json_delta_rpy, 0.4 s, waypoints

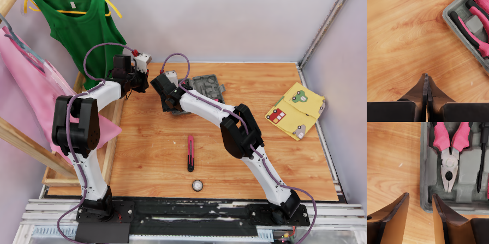R 437 91 54, 63 14 -77, 21 -98 -1, 30. L 517 199 104, 71 -38 -60, -46 -89 1, 0. Camera -118 11 854, 51 3 -86, 2 -100 -2

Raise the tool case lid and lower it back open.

{"right": {"position": {"x": 0.3, "y": -2.2, "z": -21.6}, "rotation": {"roll": -1.0, "pitch": 0.7, "yaw": 0.0}, "grip": 0.35}, "left": {"rotation": {"roll": -0.1, "pitch": 0.0, "yaw": 0.3}}}
